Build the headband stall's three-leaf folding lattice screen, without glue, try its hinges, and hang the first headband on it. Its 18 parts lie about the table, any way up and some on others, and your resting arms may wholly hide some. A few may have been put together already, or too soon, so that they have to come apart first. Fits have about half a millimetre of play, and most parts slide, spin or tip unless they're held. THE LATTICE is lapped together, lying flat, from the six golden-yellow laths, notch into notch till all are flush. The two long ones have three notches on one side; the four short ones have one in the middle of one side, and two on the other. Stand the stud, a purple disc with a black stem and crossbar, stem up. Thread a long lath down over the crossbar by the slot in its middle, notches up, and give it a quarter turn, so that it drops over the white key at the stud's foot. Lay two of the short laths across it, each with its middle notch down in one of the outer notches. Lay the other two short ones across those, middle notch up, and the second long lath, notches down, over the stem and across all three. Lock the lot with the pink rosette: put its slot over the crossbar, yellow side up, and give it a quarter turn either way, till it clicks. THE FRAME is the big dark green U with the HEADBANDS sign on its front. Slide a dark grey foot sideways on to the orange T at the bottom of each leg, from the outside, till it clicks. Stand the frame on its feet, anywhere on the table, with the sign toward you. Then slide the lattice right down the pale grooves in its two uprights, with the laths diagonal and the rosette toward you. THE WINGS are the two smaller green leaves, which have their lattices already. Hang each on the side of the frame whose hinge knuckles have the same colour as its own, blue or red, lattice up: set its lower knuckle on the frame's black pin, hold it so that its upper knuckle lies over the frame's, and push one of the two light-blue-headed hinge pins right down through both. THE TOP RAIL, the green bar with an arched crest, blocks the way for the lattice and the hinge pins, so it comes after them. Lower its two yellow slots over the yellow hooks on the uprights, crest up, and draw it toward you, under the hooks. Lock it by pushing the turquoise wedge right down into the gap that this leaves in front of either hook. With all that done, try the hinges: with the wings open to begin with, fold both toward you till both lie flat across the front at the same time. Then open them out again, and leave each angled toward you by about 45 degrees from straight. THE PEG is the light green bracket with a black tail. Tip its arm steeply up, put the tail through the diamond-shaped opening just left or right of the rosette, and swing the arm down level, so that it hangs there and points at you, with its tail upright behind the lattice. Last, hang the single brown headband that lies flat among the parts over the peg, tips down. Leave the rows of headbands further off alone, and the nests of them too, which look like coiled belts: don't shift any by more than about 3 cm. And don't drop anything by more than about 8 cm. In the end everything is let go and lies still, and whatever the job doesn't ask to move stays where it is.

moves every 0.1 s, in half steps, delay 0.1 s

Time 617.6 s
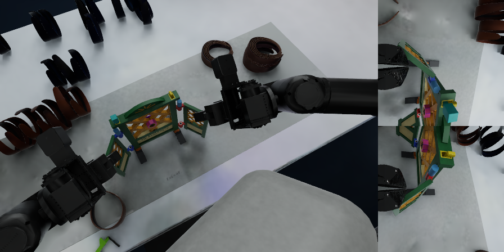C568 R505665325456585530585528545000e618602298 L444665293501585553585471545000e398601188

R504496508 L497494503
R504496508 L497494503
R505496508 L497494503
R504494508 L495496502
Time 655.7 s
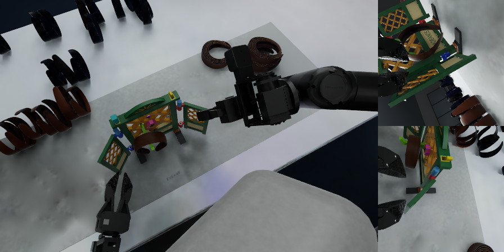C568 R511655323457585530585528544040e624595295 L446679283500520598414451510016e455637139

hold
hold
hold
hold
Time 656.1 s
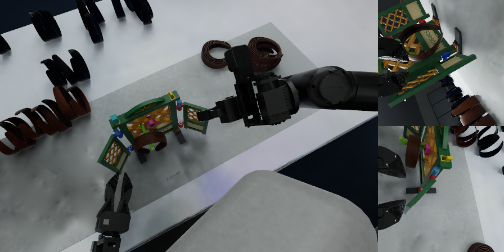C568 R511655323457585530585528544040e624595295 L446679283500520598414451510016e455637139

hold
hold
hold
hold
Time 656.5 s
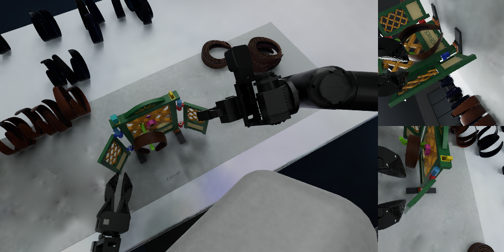C568 R511655323457585530585528544040e624595295 L446679283500520598414451510016e455637139

done
